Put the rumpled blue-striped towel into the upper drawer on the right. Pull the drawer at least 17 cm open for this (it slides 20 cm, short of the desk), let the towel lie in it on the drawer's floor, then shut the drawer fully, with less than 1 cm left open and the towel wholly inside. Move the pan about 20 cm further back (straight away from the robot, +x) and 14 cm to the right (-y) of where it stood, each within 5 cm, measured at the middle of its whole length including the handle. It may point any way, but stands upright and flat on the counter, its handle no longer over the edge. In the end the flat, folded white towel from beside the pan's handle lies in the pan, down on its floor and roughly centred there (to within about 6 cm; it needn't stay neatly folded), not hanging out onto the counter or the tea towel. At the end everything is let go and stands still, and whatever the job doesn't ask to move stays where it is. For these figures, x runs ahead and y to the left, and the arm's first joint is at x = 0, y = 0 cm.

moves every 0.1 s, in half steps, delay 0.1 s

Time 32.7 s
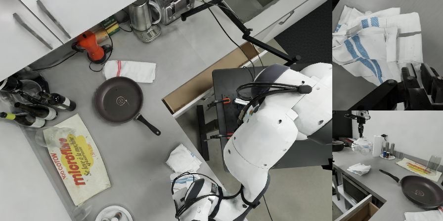C579 R525736188502600500472501404015e579608273

R517494522
R514492522
R512492519
R510494513
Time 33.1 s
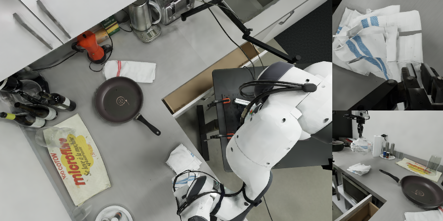C579 R526736190501600499471500404015e581607274

R505496506
hold
hold
R498502494
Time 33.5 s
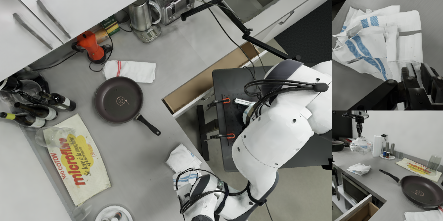C579 R527735192500600500471500404015e584605274

R498504494
R498504494
R498504494
R498504494
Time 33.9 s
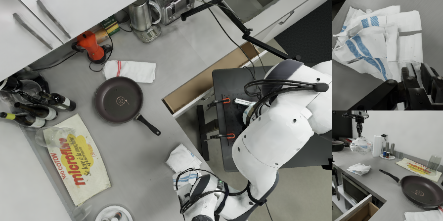C579 R527735192500600500471500404015e584605274

R498504494
R498504494
R498502494
R496502495
R496500495
R498500497
hold
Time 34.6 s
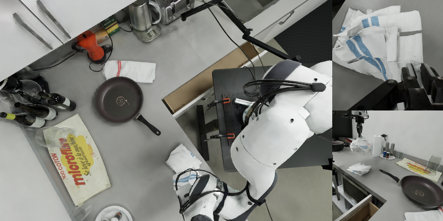C579 R527735191501600500471500404015e583606274

hold
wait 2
R489496534500492500490
R479492567499482498490
R464488617496472495490
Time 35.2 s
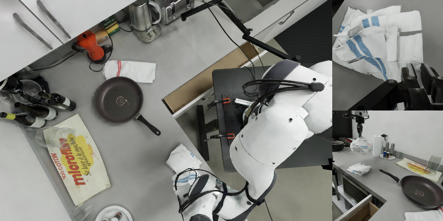C579 R527735191501600499472500404014e583606274

R458484657496464495490
R455480683496458495490
R459478692498456497490
R464476691498454497490
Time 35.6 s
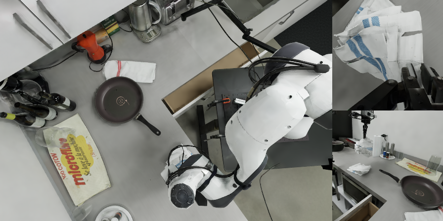C579 R517734212506600495492496400014e585604283

R470476689499452496490
R473476686501452494490
R472476682502452493490
R472478679501452492490
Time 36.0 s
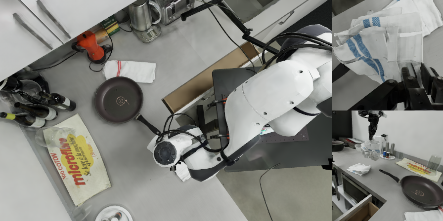C579 R509731240510599493516492402014e590601290

R467476676498452491490
R474482675499456488490
R483492676499458488490
R508512669500462487490
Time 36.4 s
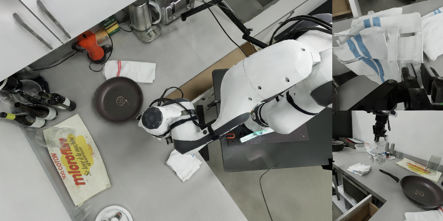C579 R504729264514599494536489407014e592601295

R526528663500468484490
R552544647502476483490
R569554637505482483490
R588564619508488484490
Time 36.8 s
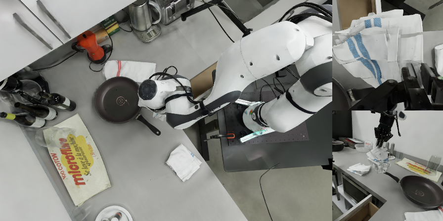C579 R507733292522598497551486415014e592602303

R605570608509492483490
R613574599510496484490
R614574597510496487490
R608578593510498490490
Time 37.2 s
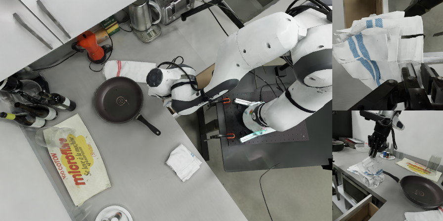C579 R521743308531595500552483417014e592604308

R607582591510498490490
R585600570507500492490
R565616551502500493490
R539628520
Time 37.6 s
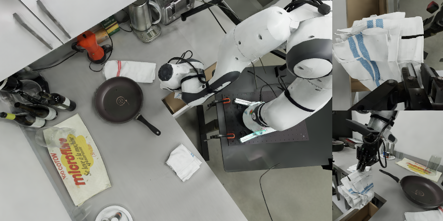C579 R535755322537593504553483417014e591607314

R523634500498504497490
R514628482
R507620474
R503614475504502502490
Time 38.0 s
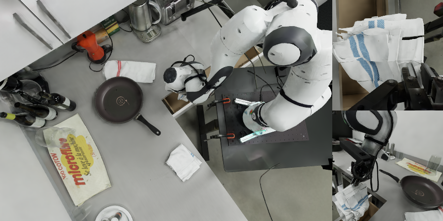C579 R541771323539592502552480417014e585615324

R504612479508502504490
R498610491513500507490
R493612501516498510490
R488612507517496512490
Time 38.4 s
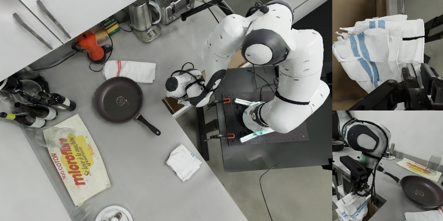C579 R542789320538592504553482417014e575627329

R484612512517496512490
R480604520520496512490
R477598528521496514490
R472590535520496515490
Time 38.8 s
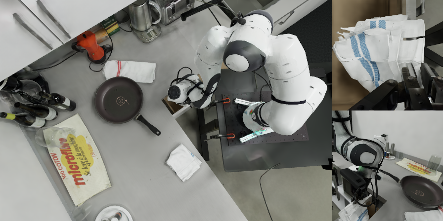C579 R541805322533594513556491418014e566638329

R470584539520494515490
R469580542521494517490
R470580543521494517490
R474578541521494517490
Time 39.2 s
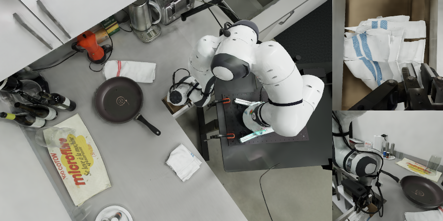C579 R538816328526594523560503420014e559648326

R477576538521494517490e453572453
R483554524515496513490e465552462
R489534511510498510490
R491516502505500506530
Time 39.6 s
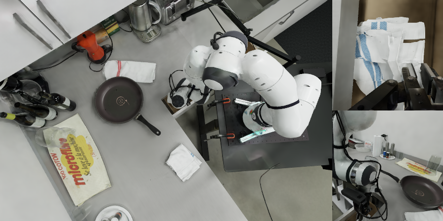C579 R535826334520592533562514423014e554657321

R493504501502500506530
R497500500501500504530
R500500500501502504520
R503500498500502503510
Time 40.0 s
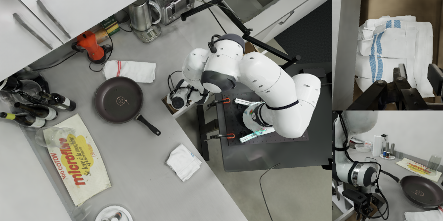C579 R534827334518592534562516423038e552659320

R503500498
R503500495
R505500496
R505500496
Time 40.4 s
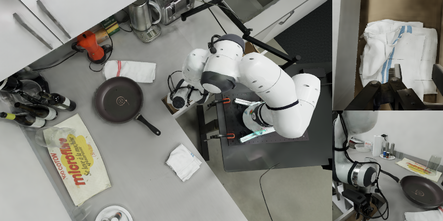C579 R534827334517593534562517423044e552659320

R504500499
R504498499
R504498499
R503498498
R503498498
R503498498
R503498498
hold
R503498498
R503498498
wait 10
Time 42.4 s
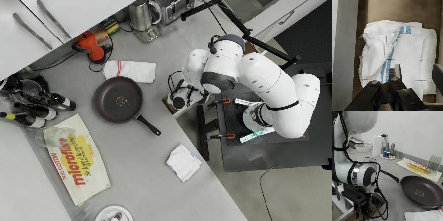C579 R534827334517593534562517423044e552658320

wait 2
R495470491498502497500
R492440481495502494500
R493404462497514492500
R493374455501524492500
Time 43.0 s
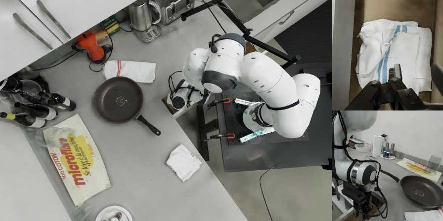C579 R535825332518593532561515422044e553657320

R510388451516550500486
R529412449530574509486
R547442446542592518477
R552464444547602521488
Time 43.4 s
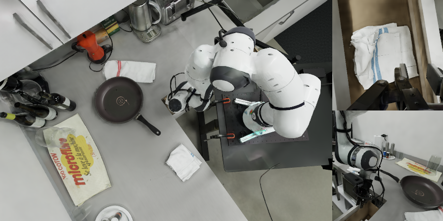C579 R536811322526592529538518409030e556643316

R548474442551606523478
R542476447554608527487
R537502463554600527482
R534528479555590525491
